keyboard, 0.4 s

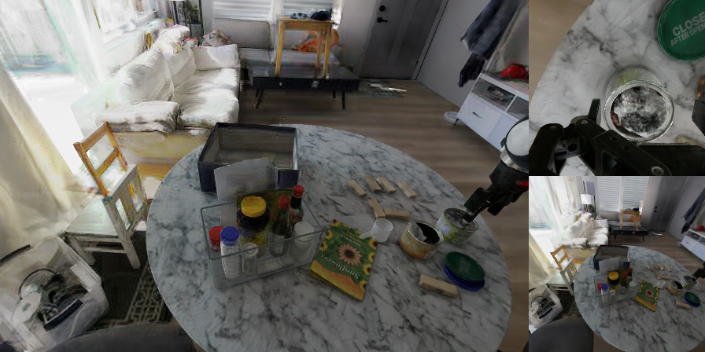R 579 464 453, 0 100 -1, -95 0 -32, 87. Camera 566, 3 62 78, 100 -5 0

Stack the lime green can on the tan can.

> f40 w2
